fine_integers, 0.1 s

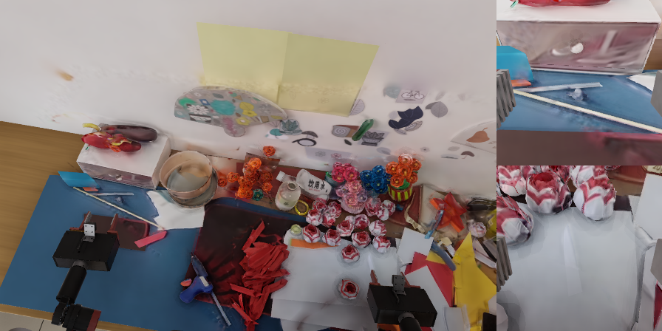R 303 -402 140, 76 1 -65, 2 -100 0, 70. L 397 404 150, 93 0 -36, 0 -100 0, 70. Camera 33 -25 1258, 46 2 -89, 8 -100 2
30279,-40171,13962,-28500,-227,-13090,7000,39748,40410,14969,-25937,31,-17699,7000

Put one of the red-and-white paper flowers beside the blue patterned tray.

30545,-39702,13824,-28670,62,-12706,7000,40186,39705,15175,-26196,501,-17517,7000
